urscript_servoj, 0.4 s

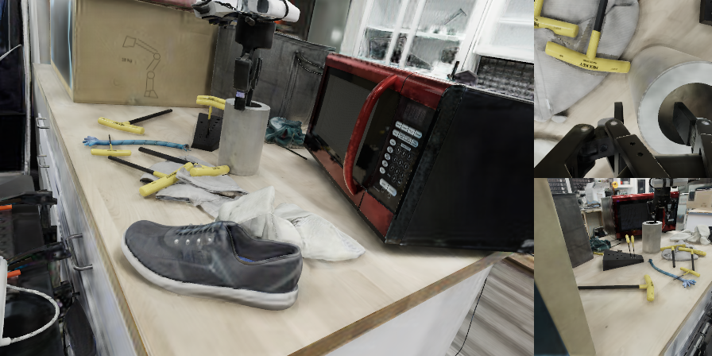R joints -4 5 -1 -118 0 123 41, 560 -46 162, -2 0 -100, 72 69 -1, 46. Camera 156 -648 303, 60 71 -38, 80 -57 18
servoj([-0.0702, 0.0927, -0.0115, -2.0615, -0.0030, 2.1397, 0.7134])
rq_move(116)

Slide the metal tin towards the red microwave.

servoj([-0.0727, 0.1215, -0.0121, -2.0949, -0.0009, 2.2160, 0.7015])
